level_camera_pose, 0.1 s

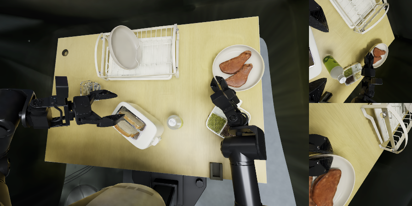R 105 792 208, -21 53 82, 82 -36 44, 6. L -254 555 67, 74 65 17, 50 -36 -79, 92. Camera 852, -23 97 12, 97 23 0
R526698302479553582582464544006 L437639267574565517550464421092

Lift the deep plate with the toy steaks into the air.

R528694301478553582581464546000
